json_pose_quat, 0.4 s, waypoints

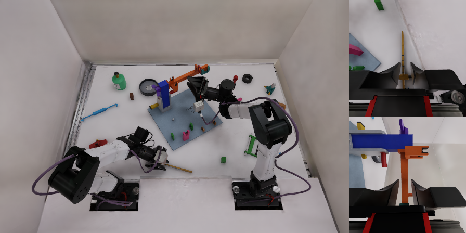R 450 -23 197, 30 95 0, 0 0 100, 35. L 107 90 34, -27 -83 -49, -95 31 1, 32. Camera -169 41 950, 50 1 -87, -1 -100 -1
{"right": {"position": [0.450, -0.023, 0.197], "rotation": [0.107, 0.106, 0.698, 0.700], "gripper": 0.035}, "left": {"position": [0.107, 0.090, 0.034], "rotation": [0.412, 0.509, -0.696, 0.296], "gripper": 0.032}}

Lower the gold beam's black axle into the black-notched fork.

{"right": {"position": [0.450, -0.023, 0.196], "rotation": [0.106, 0.104, 0.700, 0.698]}, "left": {"position": [0.117, 0.080, 0.025], "rotation": [0.386, 0.522, -0.693, 0.314]}}
